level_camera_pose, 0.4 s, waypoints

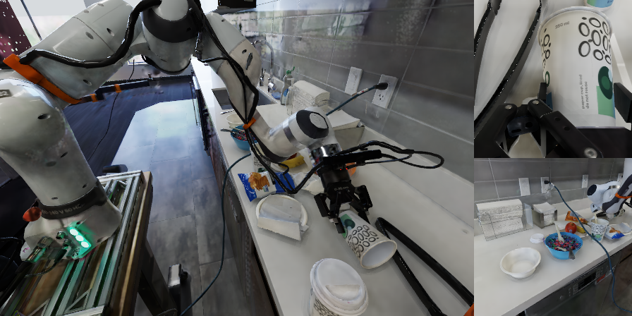R 280 439 328, 18 57 -80, -97 -1 -22, 69. Camera 496, -2 55 83, 100 3 0
R570610332518557420403499478069

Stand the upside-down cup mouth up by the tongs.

R570614332518558420402500478069
